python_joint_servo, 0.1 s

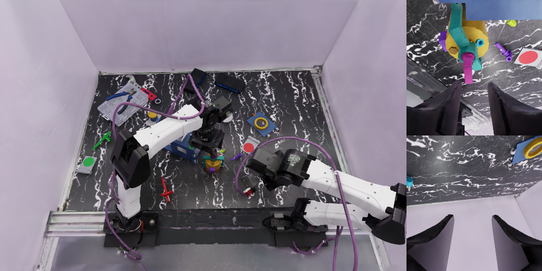R joints 60 58 51 -74 27 -60, 164 -230 167, 46 -13 -88, 80 49 35, 47. L joints -49 109 100 -78 -1 -114, 228 -6 147, 4 -2 -100, 90 -44 4, 31. Camera -178 29 962, 50 1 -87, -1 -100 -1
right.servo_j([1.044, 1.019, 0.891, -1.300, 0.471, -1.042])
right.gripper.move(0.047)
left.servo_j([-0.860, 1.907, 1.739, -1.360, -0.025, -1.983])
left.gripper.move(0.031)

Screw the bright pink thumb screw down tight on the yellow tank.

right.servo_j([1.186, 1.147, 0.935, -1.278, 0.556, -1.138])
left.servo_j([-0.852, 1.896, 1.730, -1.376, -0.011, -1.978])
left.gripper.move(0.030)
